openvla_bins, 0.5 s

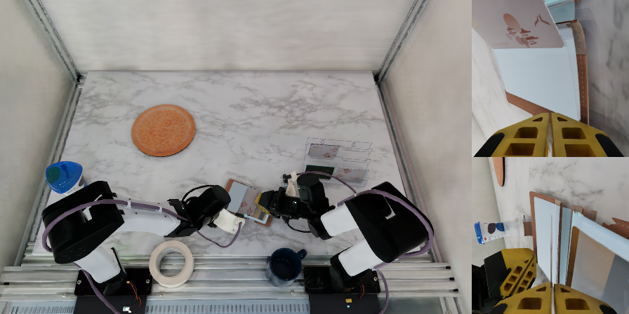R 65 134 980, -83 -4 55, 42 59 69, 0. L -39 134 996, 35 -12 93, -43 86 27, 0. Camera 944, 1 -51 -86

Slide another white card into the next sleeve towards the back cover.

125 126 128 128 129 128 0 128 128 128 128 128 128 0
